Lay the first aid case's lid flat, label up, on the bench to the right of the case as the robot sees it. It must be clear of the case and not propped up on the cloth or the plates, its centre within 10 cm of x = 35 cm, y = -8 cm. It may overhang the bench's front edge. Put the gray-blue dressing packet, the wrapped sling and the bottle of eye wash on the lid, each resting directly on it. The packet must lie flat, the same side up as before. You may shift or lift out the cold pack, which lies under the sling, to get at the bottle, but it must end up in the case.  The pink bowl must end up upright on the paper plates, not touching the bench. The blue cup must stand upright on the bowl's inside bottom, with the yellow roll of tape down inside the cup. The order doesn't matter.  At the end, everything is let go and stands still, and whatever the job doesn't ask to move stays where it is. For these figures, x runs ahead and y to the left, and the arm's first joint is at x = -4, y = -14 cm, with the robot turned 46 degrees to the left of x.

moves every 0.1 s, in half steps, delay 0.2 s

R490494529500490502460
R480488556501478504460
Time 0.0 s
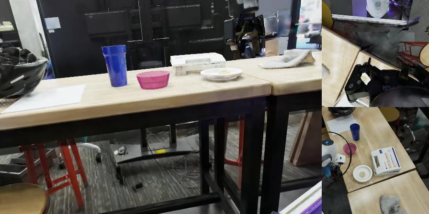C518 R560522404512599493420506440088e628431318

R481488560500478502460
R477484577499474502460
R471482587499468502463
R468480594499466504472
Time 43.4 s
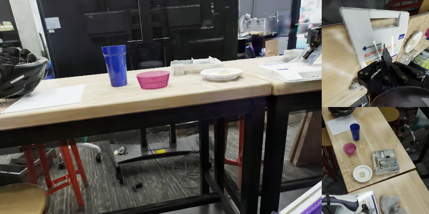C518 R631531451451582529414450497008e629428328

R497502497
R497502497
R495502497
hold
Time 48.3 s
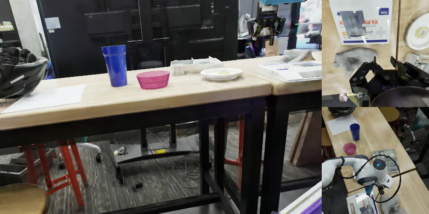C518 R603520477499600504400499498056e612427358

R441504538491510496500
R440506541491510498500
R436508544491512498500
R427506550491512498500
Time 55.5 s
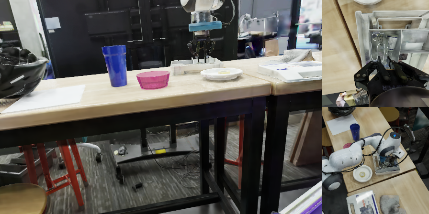C518 R547536514501600500400501508028e588456401

R523508501498498500494
R525504502498498500490
R529506501498498500494
R531506501498498500486
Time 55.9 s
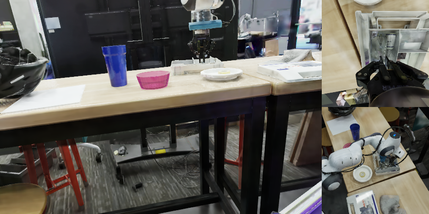C518 R547535514501600501400501508014e589456401

R533504502498498500489
R533504501498496500490
R533502501498496500490
R531502501
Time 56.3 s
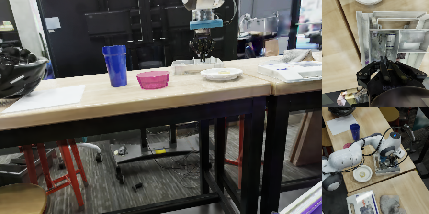C518 R548534515500600501400500509010e589455401

R529502500
R526502498496494501490
R524504497496494501491
R524496498
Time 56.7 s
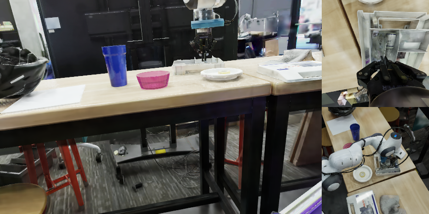C518 R550534515500600501400500509009e590455401

R524490498496496499493
R526484498496496499495
R527478500
R521470501
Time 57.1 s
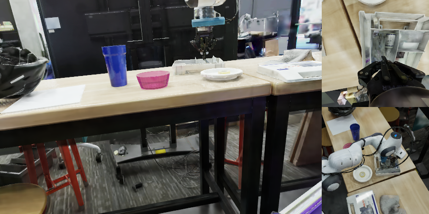C518 R550532515500600501400500509002e590455401

R513460503
R499452504
R485446506
R500500500500500500500
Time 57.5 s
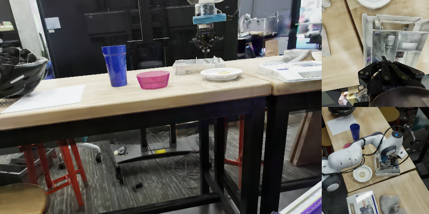C518 R552529515501600500400501510000e590454401

R500500500
R504510499
R503504503
R501500506
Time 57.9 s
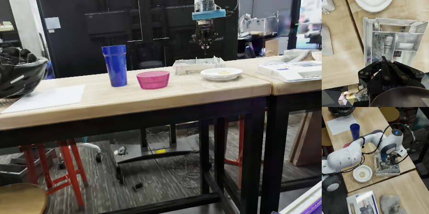C518 R551526514501600499400501509000e590454400

R501500506
R505504511501504498540
R504508516501506496540
R502512518501506496540
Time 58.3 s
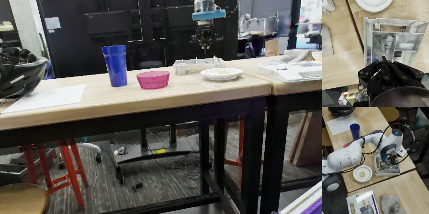C518 R552526514502600499400502510001e590455400

R501514522501506494540
R500514525500506492531
R502514526500506492523
R502510524500504492514
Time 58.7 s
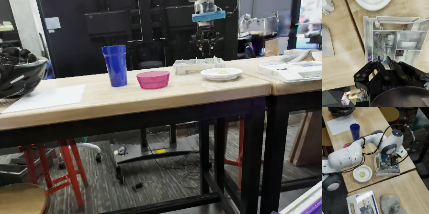C518 R553527515503600499401503513033e589456401

R500506518501504494505
R499502515
R498498511
R500498508
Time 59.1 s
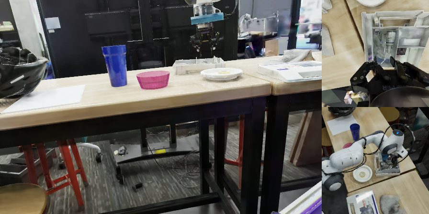C518 R553529517506600499401506515052e588459403

R500498508
R500500508
R499502506
R499502504
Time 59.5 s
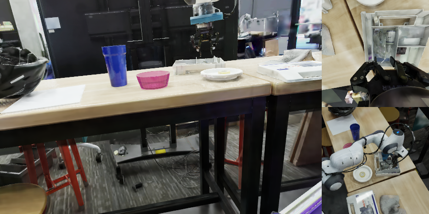C518 R553529518507600499401507516052e588460404

hold
hold
hold
hold
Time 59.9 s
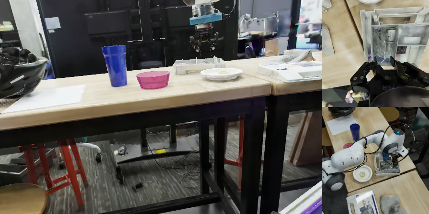C518 R553529518507600499401507516052e587461405

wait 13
R501514494
R500528490498498500500
R500536492
R499538496
R496526501
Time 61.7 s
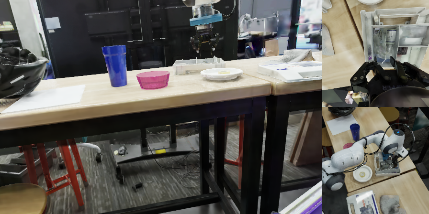C518 R553531517508600498402508516052e587461405

R495524503
R495520505
R497520505
R495520505
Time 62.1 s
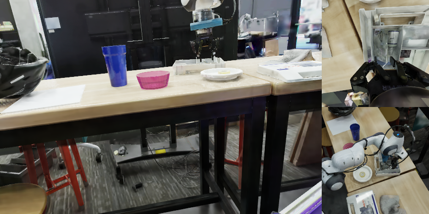C518 R553535517508600497402509515052e587461405

R495522505
R495522505
R495518505
R495512505
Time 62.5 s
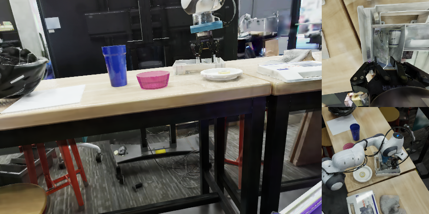C518 R554538517508600497402509515052e587461405

R496508507
R496504507
R496504507
R495504505
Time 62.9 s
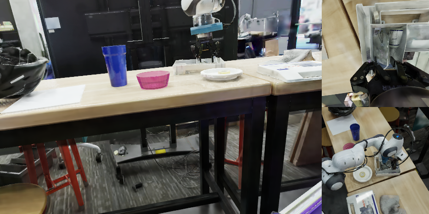C518 R554539517508600497402508515052e587461405

R497504503
R496504501
R498504500
R498504499
